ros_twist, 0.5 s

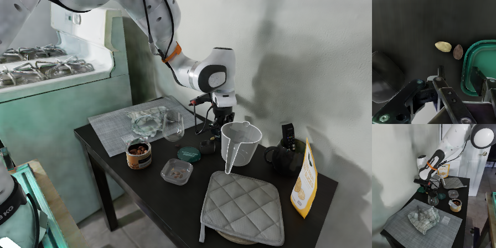R 680 -84 22, 4 -13 -99, 100 0 4, 41. Camera 91 -429 502, 61 58 -54, 70 -71 4

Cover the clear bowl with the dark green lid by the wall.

twist: {linear: {x: 0.001, y: 0.000, z: 0.002}, angular: {x: 0.00, y: 0.00, z: 0.00}}
gripper: {position: 0.040}
